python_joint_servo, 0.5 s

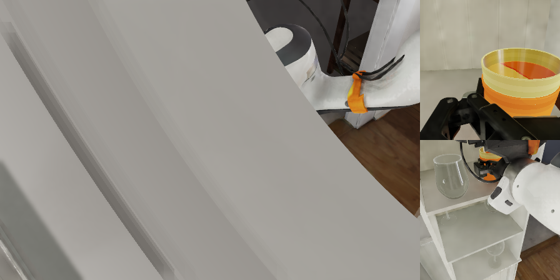R joints 27 -17 -11 -123 -106 142 -69, 649 90 312, 94 -32 -10, -32 -95 -1, 73. Camera 76 670 931, 39 -50 -77, -78 -62 0
arm.servo_j([0.479, -0.296, -0.185, -2.142, -1.852, 2.473, -1.199])
arm.gripper.move(0.073)

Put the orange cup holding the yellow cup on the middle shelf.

arm.servo_j([0.486, -0.336, -0.172, -2.144, -1.795, 2.464, -1.267])
arm.gripper.move(0.033)
